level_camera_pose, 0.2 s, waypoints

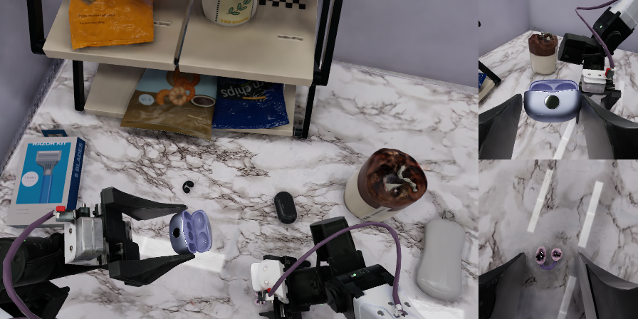R 45 758 53, -84 55 -6, -8 0 100, 58. L -82 548 120, 96 -16 21, 21 -2 -98, 63. Camera 777, 0 92 39, 100 0 0
R511690263416555494492500600058 L480637280596484521521498402063

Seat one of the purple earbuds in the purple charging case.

R511690263416555494492500600043 L480637280596483520521499402022
